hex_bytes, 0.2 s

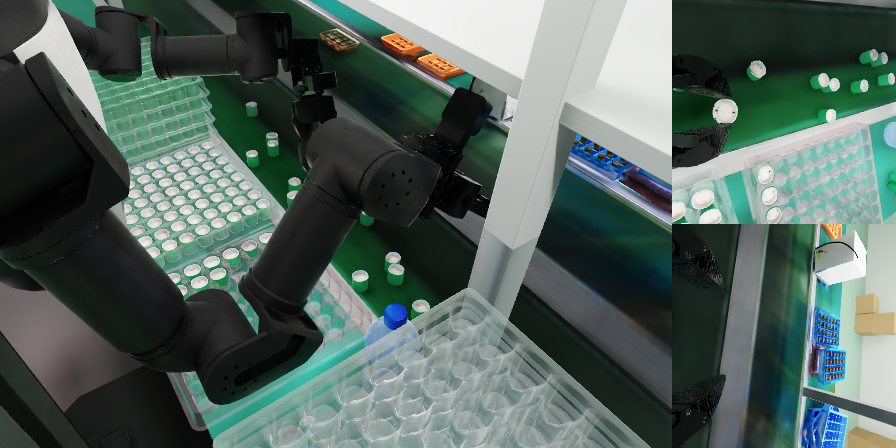R 237 537 635, 61 59 53, 66 -1 -75, 92. L -28 659 860, 16 87 -47, -94 -1 -33, 30. Camera 756, 0 68 73, 100 1 0

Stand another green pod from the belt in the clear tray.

800800800800800800000925A238B084F7FF79DCB2
